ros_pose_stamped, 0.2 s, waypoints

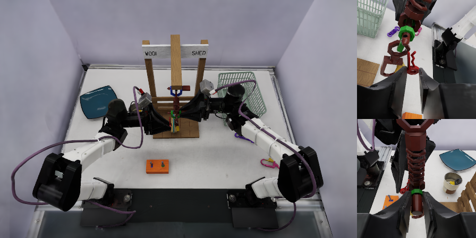R 260 -10 292, -3 100 -1, 100 3 0, 16. L 231 47 239, 8 -100 0, -90 -7 42, 18. Camera -165 14 956, 51 -1 -86, 0 -100 1
right_pose: {position: {x: 0.2601, y: -0.0098, z: 0.2921}, orientation: {x: -0.495, y: -0.509, z: -0.488, w: 0.507}}
right_gripper: {position: 0.0161}
left_pose: {position: {x: 0.2314, y: 0.0472, z: 0.2393}, orientation: {x: 0.611, y: -0.357, z: 0.403, w: 0.580}}
left_gripper: {position: 0.0176}

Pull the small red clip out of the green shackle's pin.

right_gripper: {position: 0.0000}
left_pose: {position: {x: 0.2305, y: 0.0567, z: 0.2292}, orientation: {x: 0.622, y: -0.355, z: 0.394, w: 0.576}}
left_gripper: {position: 0.0000}
